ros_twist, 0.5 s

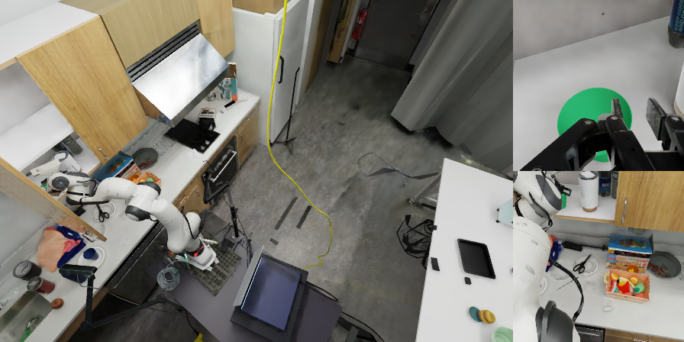R 787 252 610, 83 2 -55, -10 -98 -18, 30. Camera -697 215 1871, 35 -47 -81, -80 -60 0

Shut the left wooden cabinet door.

twist: {linear: {x: -0.150, y: -0.022, z: 0.047}, angular: {x: 0.18, y: 0.01, z: -0.12}}
gripper: {position: 0.030}
